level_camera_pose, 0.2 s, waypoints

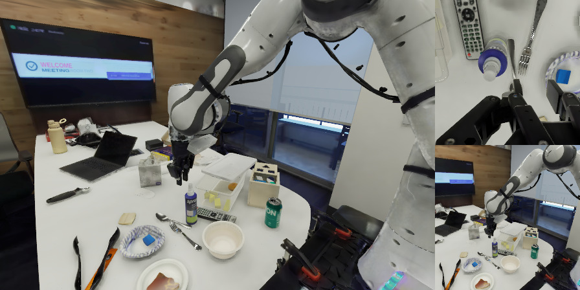R -123 373 639, -2 100 1, -45 0 -89, 34. Camera 609, 1 34 94, 100 -3 0
R469593410498600501455500411034

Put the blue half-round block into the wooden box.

R461597406500600500452500412035
